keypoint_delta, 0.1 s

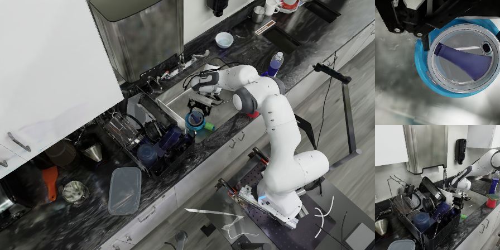R 58 1433 792, -24 84 -49, 89 -1 -46, 84. Camera 1491, 0 89 46, 100 0 0

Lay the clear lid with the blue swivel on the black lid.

R500500500535498482464499519
